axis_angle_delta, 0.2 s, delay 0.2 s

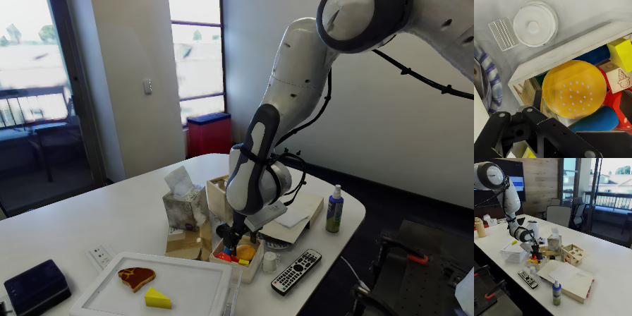R 562 18 62, 2 1 -100, 16 99 1, 80. Camera 149 530 629, 60 -71 -37, -77 -63 -3

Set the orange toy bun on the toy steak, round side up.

position: -0.4 -0.2 0.4; rotation: -0.52 0.59 -0.62 2.0; gripper: 8.0
